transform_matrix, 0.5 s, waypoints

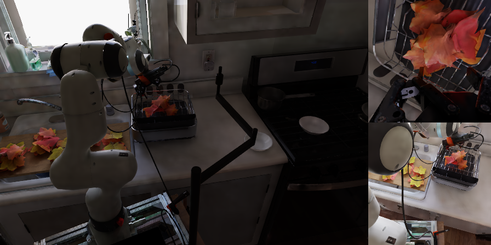R 548 -388 165, 6 -34 -94, -5 94 -34, 76. Camera -635 10 936, 71 -35 -61, -44 -90 1
matrix: -0.997 -0.051 0.060 0.548 -0.068 0.938 -0.340 -0.388 -0.039 -0.343 -0.939 0.165; gripper: 0.076

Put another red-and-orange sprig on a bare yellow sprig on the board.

matrix: -0.995 -0.043 0.088 0.555 -0.070 0.937 -0.342 -0.406 -0.068 -0.346 -0.936 0.129; gripper: 0.077
